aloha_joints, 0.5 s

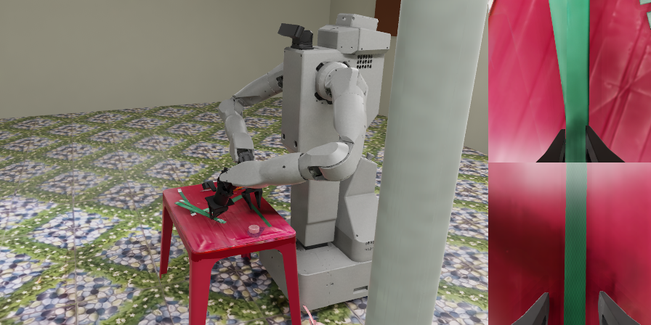R joints -49 -42 96 115 -37 -47 14, 310 33 14, -6 46 -89, 100 -2 -8, 35. L joints 53 54 -85 -102 39 40 21, 527 126 50, 21 -40 -89, -94 -34 -7, 14. Camera 979 1692 870, -33 -88 -34, -94 35 0
[0.918, 0.945, -1.476, -1.780, 0.672, 0.698, 0.359, 0.15, -0.847, -0.742, 1.682, 1.999, -0.649, -0.813, 0.249, 0.39]

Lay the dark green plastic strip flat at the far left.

[1.021, 0.763, -1.538, -1.636, 0.577, 0.657, 0.509, 0.08, -0.818, -0.741, 1.656, 1.991, -0.607, -0.817, 0.282, 0.14]
